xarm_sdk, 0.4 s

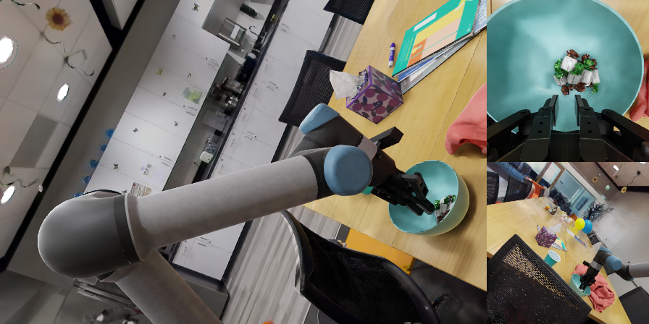R 453 -148 68, -30 1 -95, -28 -96 8, 21. Camera 74 -546 568, 57 79 -21, 23 -40 -89
arm.set_servo_cartesian([452.9, -147.6, 67.7, 175.2, 16.8, -18.0])
arm.set_gripper_position(211)

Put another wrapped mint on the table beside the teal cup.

arm.set_servo_cartesian([449.0, -142.8, 50.7, 172.5, 18.6, -30.9])
arm.set_gripper_position(214)
